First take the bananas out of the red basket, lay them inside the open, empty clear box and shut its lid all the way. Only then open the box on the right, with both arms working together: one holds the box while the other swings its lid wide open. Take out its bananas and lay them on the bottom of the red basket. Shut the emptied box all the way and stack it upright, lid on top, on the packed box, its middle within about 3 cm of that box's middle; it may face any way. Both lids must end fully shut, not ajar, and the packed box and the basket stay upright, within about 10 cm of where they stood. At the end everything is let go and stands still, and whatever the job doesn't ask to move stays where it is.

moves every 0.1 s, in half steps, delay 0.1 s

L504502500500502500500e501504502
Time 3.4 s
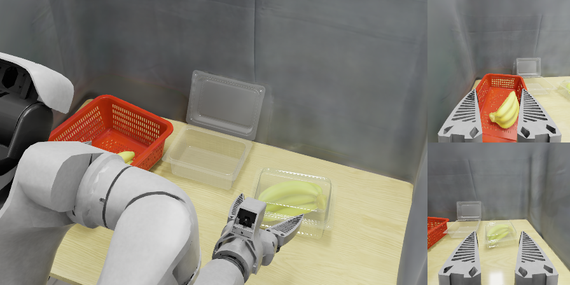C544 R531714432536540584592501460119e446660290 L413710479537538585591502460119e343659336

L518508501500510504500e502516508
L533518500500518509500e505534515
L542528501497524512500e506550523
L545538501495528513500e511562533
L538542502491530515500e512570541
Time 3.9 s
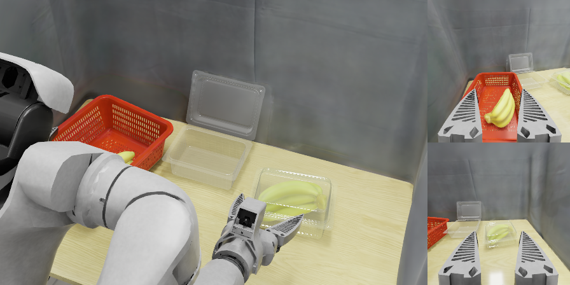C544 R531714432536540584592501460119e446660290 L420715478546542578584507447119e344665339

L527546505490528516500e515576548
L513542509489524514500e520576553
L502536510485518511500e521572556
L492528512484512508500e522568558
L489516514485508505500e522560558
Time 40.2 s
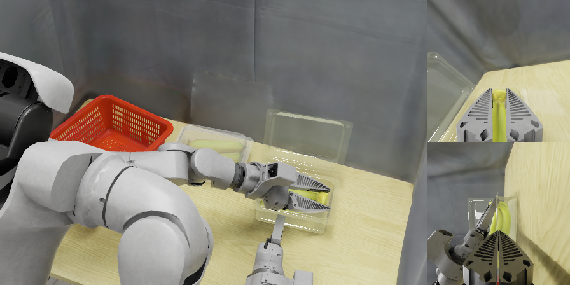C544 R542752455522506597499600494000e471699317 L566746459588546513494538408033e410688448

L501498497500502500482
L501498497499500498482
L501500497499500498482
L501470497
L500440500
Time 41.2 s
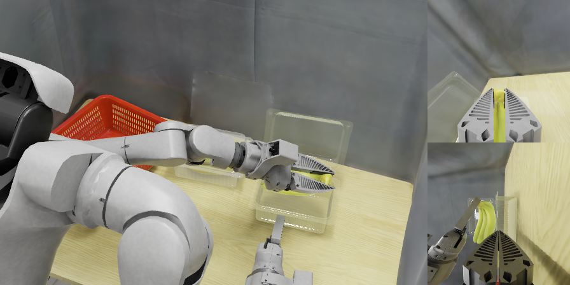C544 R542752455522506597499600494000e471699317 L566728460589545513494538408029e407687450

R500506500500500500509 L452460520495484498490
R502508499500500500507 L443472524495480498490
R499502489 L438482522493480499490
R495498480 L434488524493478499490
R494498472 L430490525492478497490
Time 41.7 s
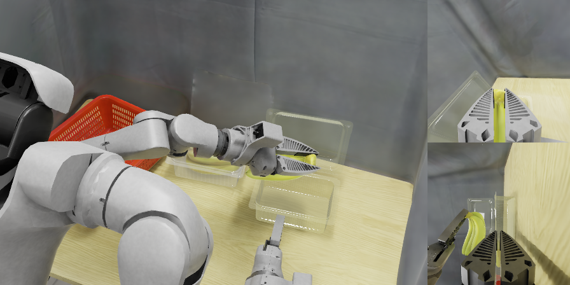C544 R541753454522506597499600494008e471699316 L555718465587543524508535407029e400692447

R500498480 L457498511495488498490
R501486493495500489540 L456500514495486498490e475526465
R499472503489500481540 L441492525495482498490e471530456
R499466503486500478525 L430488525494478496490
R498478501492500488506 L458496508495486498490
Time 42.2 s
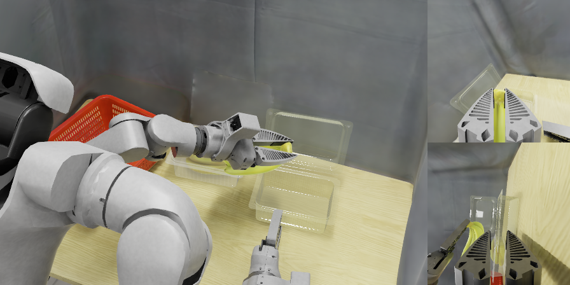C544 R539749452522509597508599489046e469696312 L542714472584542535523531408029e392698439

R498480501492500486500 L457498511496486500490
R497476503487500482500 L441490525495482498490
R498466505487500477500 L430486530494478496490
R498478501492500486500 L457496516495486498490
R499480503492500486500 L456498514495486498490
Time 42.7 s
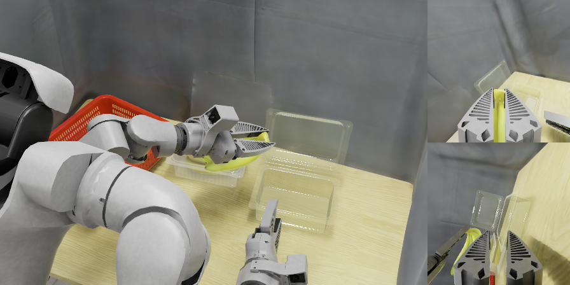C544 R538743453522515596522596480049e466693308 L530711477579541545537527411029e387703431

R497476508487500482500 L441492525495482498490
R496468511487500477500 L429490528495478498490
R500478504493500485500 L457496516495486498490
R500480509492500486500 L457498516495486498490
R496478515487498482500 L441496525495482498490
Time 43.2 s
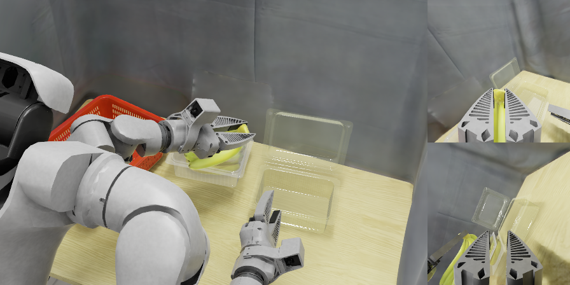C544 R536738455524520595535589472049e465691306 L518709482573542554549523416029e383706424

R494468520487498477500 L429496528495480498490
R499480512493500485500 L457500516497488497490
R499480516494500487500 L457500516497488497490e491508462
R496480526487500482500 L441496525497484497490e493508455
R494468536487498477500 L432496525494480496490
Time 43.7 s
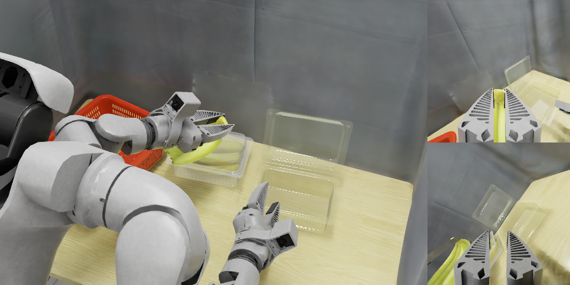C544 R534734458526526593548580464049e465691306 L505708489566542563561520423029e381707416

R496474526493498485500 L458504510495488498490
R497478528493498485500 L457502516495488498490
R494480536489498481500 L439498526495484498490
R491472544487498477500 L428498531494480496490
R495478528493498485500 L455502516497488497490
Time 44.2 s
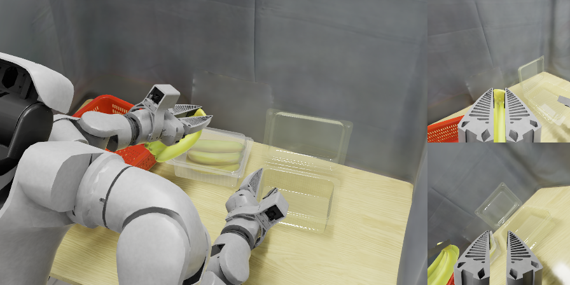C544 R532730466529531590561567457049e467693309 L492706495558543569571515431029e379709408

R498478529494498487500 L457502516497488497490
R496480535489498481500 L441496525497482497490e508502465
R491470544489498476500 L430494530495478498490e513502461
R498476529493498485500e506518528 L459502512495488498490
R498478529493498485500 L458500515495488498490
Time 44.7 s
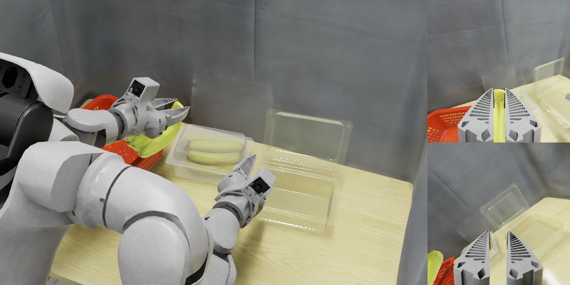C544 R530726473532535588570553453049e471698315 L479706501549544576580512441029e380709401

R498478534489500481500 L442498522496484495490
R491470544488498479500 L428496531496480495490
R501474530495498485500 L455500516497488497490
R501476530495498485500 L457498517497488497490
R496480535489498481500 L440500523495484498490
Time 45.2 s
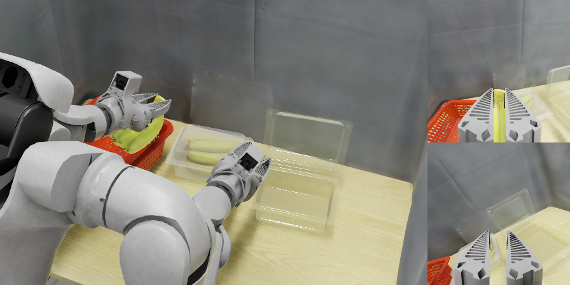C544 R528722480536537585578539450049e473703323 L468705506541545579587508451029e381709397

R493474543487498477500 L429498528494480496490e527500483
R500476529493500485500 L455498516497486497490e524500485
R503480525493500485500 L460500514495488498490
R502486528488498479500 L442500522495484498490
R499482536487498477500 L429496533496478495490
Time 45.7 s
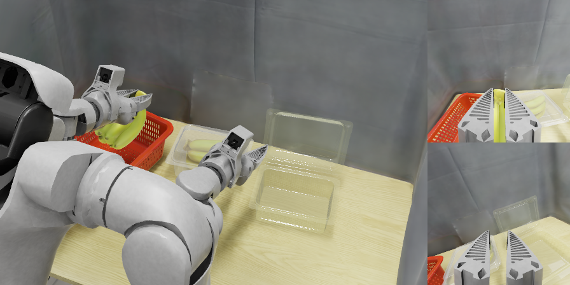C544 R526719487541540582583522448049e476706333 L455705512531547582593504462029e385709394

R503484525493500485500e493506543 L458498519497486497490
R508488527492500484500e490506544 L465520514495490498490
R505496531487498482500 L463542515493488499490
R507492534486498480500 L459548517493486499490
R508488523494500487500 L479530507496492500490
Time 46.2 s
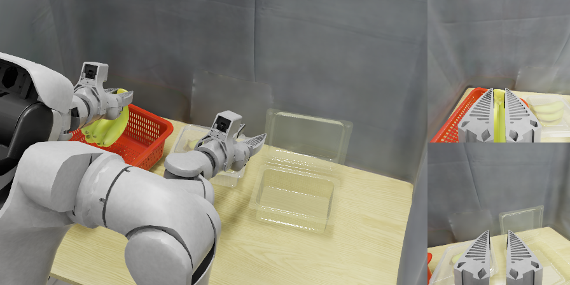C544 R526717494546541579586503449049e477708344 L443709518521550584597502475029e389708392

R509494516495500489500e490500522 L494528501
R512500512495500489500e488498517 L498534501497498499490
R504504514494498492500 L497540499
R505502511496498491500 L500532500
R507498510497500493500 L497526499498500501490
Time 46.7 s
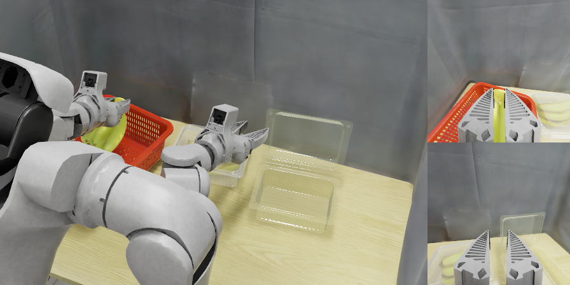C544 R528717497549541577586492449049e477708350 L441716519519552583597501478029e389708388

R508498507497500493500e492500512 L497520499
R507498506497500495500e489498509 L500516500
R501502506 L500514500497498499490
R502502504498500496500 L500514500
R504500505 L500514500e485502505
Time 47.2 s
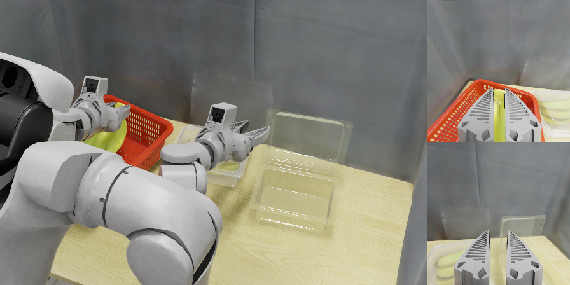C544 R529718498551540576586487450049e476708352 L440720519518553583598501478029e389708386

R504498505498500496500 L500512500e478502506
R508498503 L496508502
R505498502 L498506501
R505498502 L497504499
R505496502
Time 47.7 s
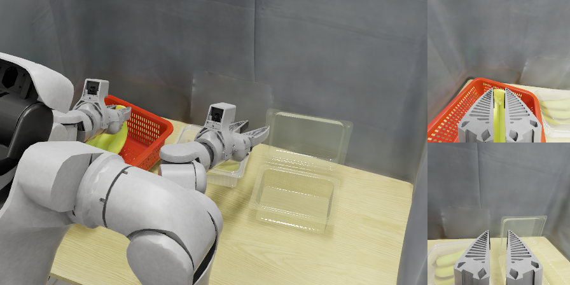C544 R528718499551541576586485451049e477708353 L440722519518553583598501479029e387708386

R505496502
R504498500
hold
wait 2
R512504512496500502491 L500518500
R522510525491502504491 L500536500498500501490
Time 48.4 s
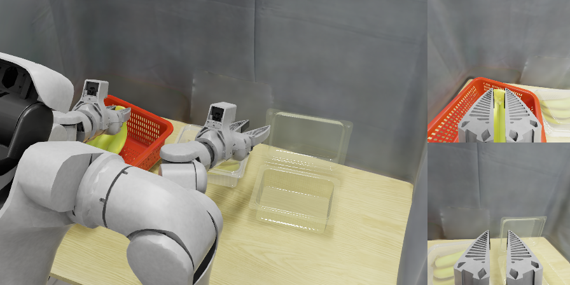C544 R530718499551541576585484450047e477708354 L440723519518553583598501479029e386708386

R527514534490502507495 L501550497
R523512536490500507500 L503550497
R523512536490500507500 L502552495e472498493
R521510537492500506500 L500552496e469500499
R511504524496500506500 L497552497497500503490
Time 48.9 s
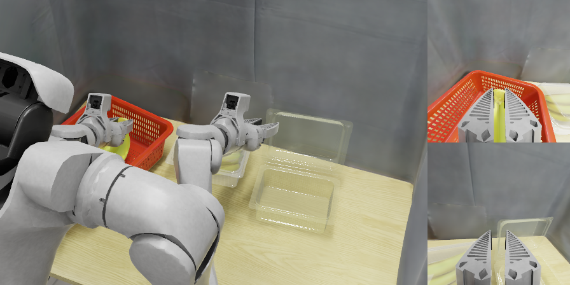C544 R537722506551549571585483450039e478707367 L441734519518554582598500479029e383707382

R501500511 L499550498
R495502504501500502469 L501530497498500501528
R495502503500500500469 L501512497500500500528e488500503
R495500503501498502487 L502502499500500500521e491500504
R496500502501498502494
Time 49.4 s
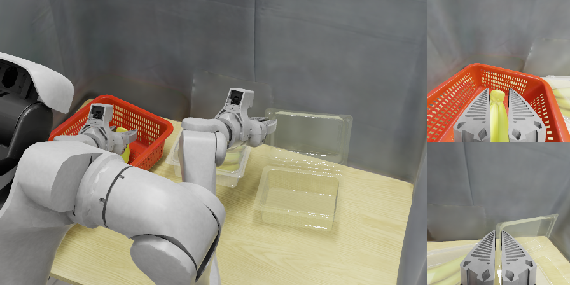C544 R538723508551551570585484450015e478706371 L440741519517555582598501479053e379707382

R498500501500500500494 L504502498
R499502498500500500494 L504502498
hold
R495498489510500498490 L499474487
R493494479522500494490 L494446477
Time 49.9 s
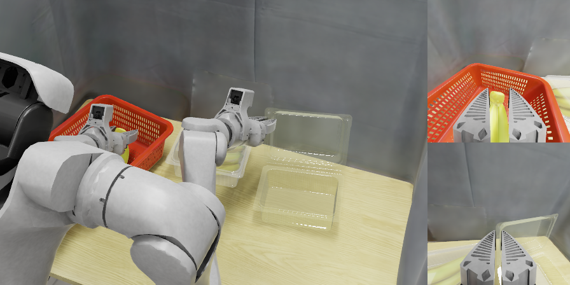C544 R538722508550550571585485450015e479707369 L440740518517555582598501479054e379707382

R493500475521500493490 L490442478
R494504472521500493490 L488446470500500500536
R492500473523500494490 L487444462500500500536e489498494
R492504473520498495490 L487450466500498500520e489498496
R492508473519498493490 L491454467
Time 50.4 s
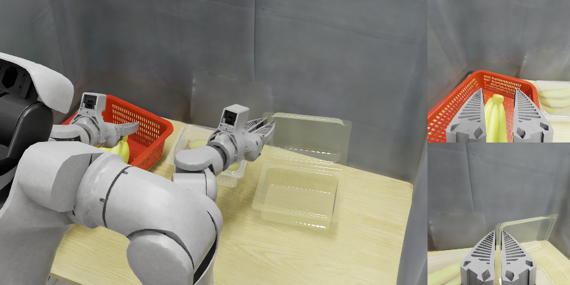C544 R536719503553532579585490447015e480709351 L439726512517555582598501479088e379707380

R493506475519500493490 L491454467
R490510478517500494490 L490460469
R492508484514500496490 L489470476
R491508480518498496490 L492484486
R491506476522498494490 L493496494
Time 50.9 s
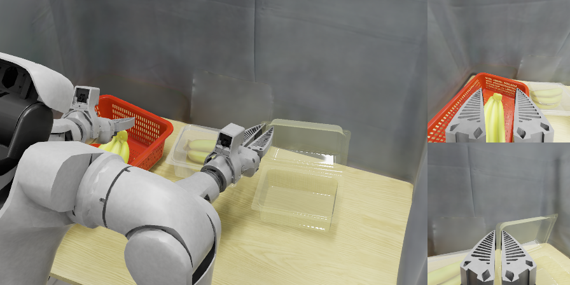C544 R535718498554516583584495446015e480708340 L438717505517555582598501479089e379706379

R491510476519500493490 L495500498
R493508485510500498490
R494506487510500498490
R494504487512500497490
R494508487509500496490 Le493502510
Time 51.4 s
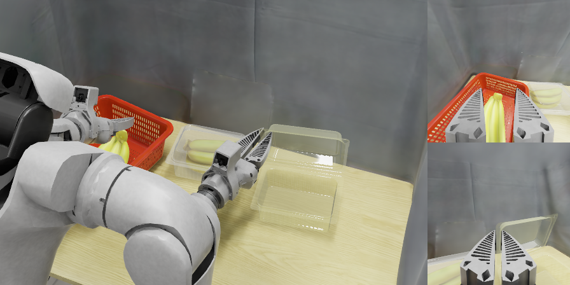C544 R534718494554503584584500446015e480707336 L437717505517555582598501479089e378706379

R496506486509500496490 Le492502510
R496504486510500498490
R494504487512500497490
R497502493507500497490
R497500499502500499524
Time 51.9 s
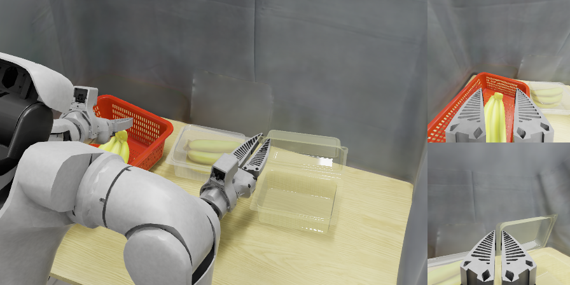C544 R533719491554494584584502446015e480707335 L437717504517555582598501479089e377706379

R498500501500500500524
R498500501500500500519
hold
hold
hold
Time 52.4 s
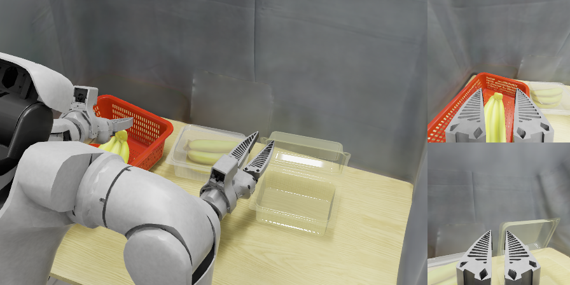C544 R533719491554493584584502446036e480707335 L437717504517555582598501479089e377706380

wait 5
R484496474502500504500
R469494451502500508500
R457498434500500509500
R474504457
R505466463499500518489
R529422458503502531489
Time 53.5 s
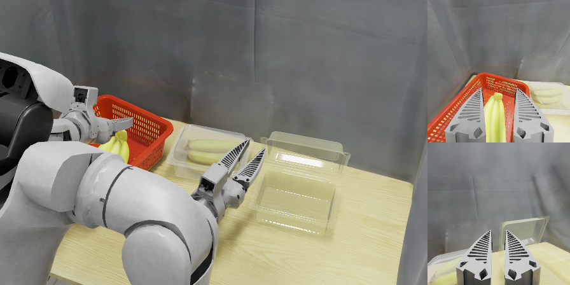C544 R527717482555496584584508446034e477704327 L437717504517555582598501479089e377706380

R539412465504502538495e479476450
R539430480502502539500e476486476
R546458510501502537500
R551480534502502534500
R539488537503502525500
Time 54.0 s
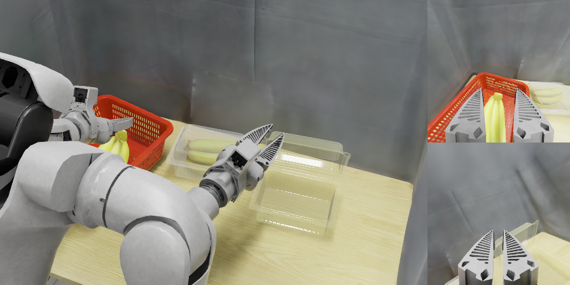C544 R539703478556512582575535444025e474702322 L437717504517555582598501479089e377706380

R540484539505502524500
R550488543503502530500
R544484537505502524500
R542494538504502522500
R551516538504502527500
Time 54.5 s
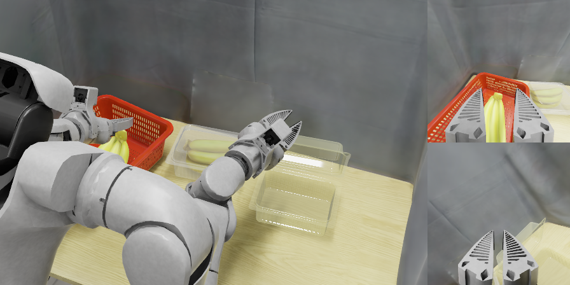C544 R550702488553522582564553444025e474707338 L437717504517555582598501479089e377706380

R547516536503502525500
R545524530504502529500e498502573
R550534528505502535500e501500579
R518528492504502533500
R484514457503500525500
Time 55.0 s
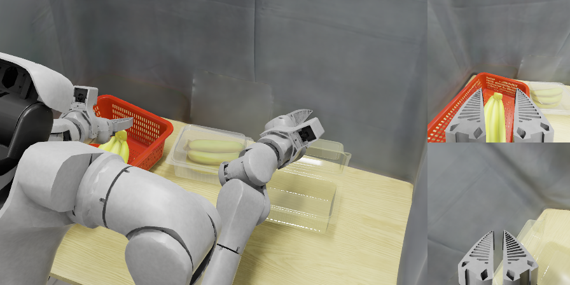C544 R561709494547533582546569445025e474708353 L437717504517555582598501479089e377706380

R474512444502500519500
R478526438500502524500
R477532431501502530500
R482526447502502523500
R483532448502502523500
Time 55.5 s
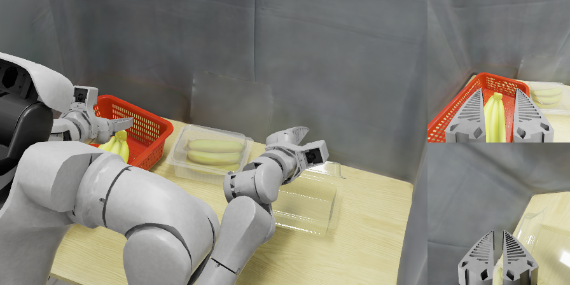C544 R556714481540541582529579446025e468707349 L437717504517555582598501479089e377706380

R484540441502502532500e495496460
R489532452500502524500e507498462
R495538456499502522500
R491550451503502530500
R492548458500502524500
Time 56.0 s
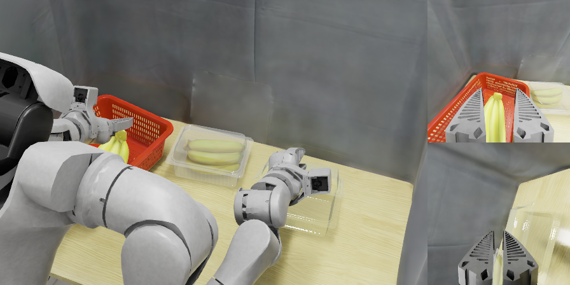C544 R553722470531547583509585448025e467706342 L437717504517555582598501479089e377706380

R490554463501502526500e512496459
R490564465502502534500e523498454
R501552469499502522500
R502540479498502510500
R500538485499502507500
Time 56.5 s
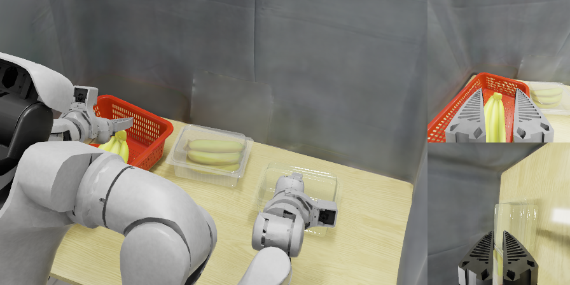C544 R550735463521551583490586450025e469705335 L437717504517555582598501479089e377706380

R500528487e508496474
R500512491e510498478
R489498467510498498500
R480492443520498495500
R476516423523500494500
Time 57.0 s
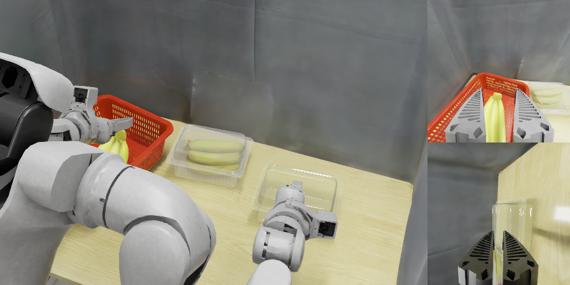C544 R550737459521547586488588455025e468703329 L437717504517555582598501479089e377706380

R477534425525500493500
R482538442516500497500e479464444
R487540458516500497500e495478460
R492536468522500494500
R492542468518500496500
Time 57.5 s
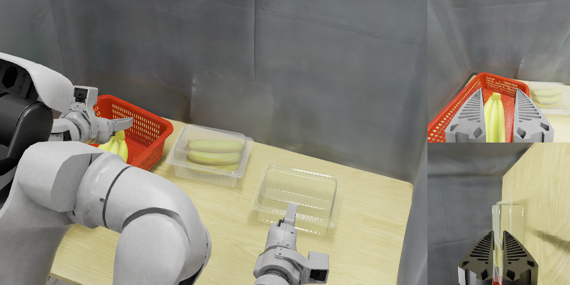C544 R547741448524526594494596474025e460695316 L437717504517555582598501479089e377706380

R492536484514498498500
R493528494512498497500
R496520502512498497500
R501514502510500498500
R504512500508500498500
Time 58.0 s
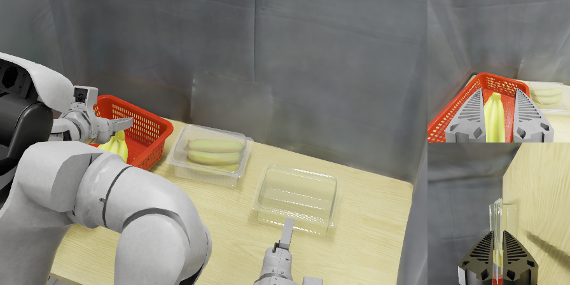C544 R545748445524514596497599486025e462696316 L437717504517555582598501479089e377706380

R503508501505500497500
R502508499505500497500
R500508500505500497500
R503510501505500497500
R503502501
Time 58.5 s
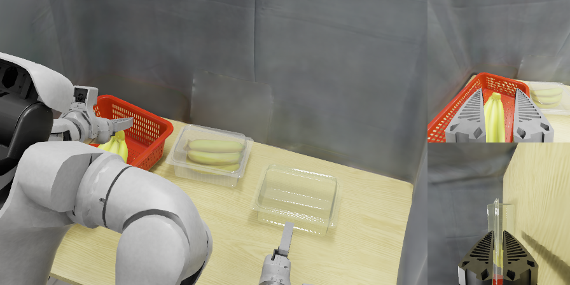C544 R545751445524509597498600491025e463697318 L437717504517555582598501479089e377706380

hold
R501496502
R501496502
R502496499
hold
hold
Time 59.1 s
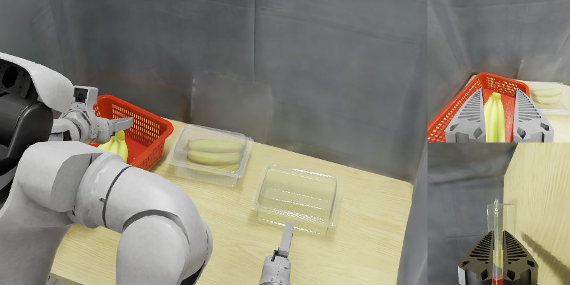C544 R545751445524508597499600492025e464698319 L437717504517555582598501479089e377706380

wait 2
R506500513
R509500524
R511500534
R510500535501502502500
R510500535
